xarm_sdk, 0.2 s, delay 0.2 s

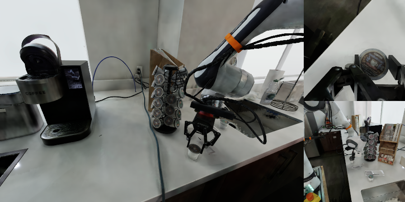R 445 131 51, -18 48 -86, 91 42 4, 50. Camera 266 485 412, 74 -53 -41, -57 -82 4
arm.set_servo_cartesian([444.9, 130.6, 51.0, 177.4, -30.9, 116.1])
arm.set_gripper_position(481)

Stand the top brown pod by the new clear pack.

arm.set_servo_cartesian([444.3, 130.5, 50.9, 177.3, -30.9, 116.2])
arm.set_gripper_position(703)
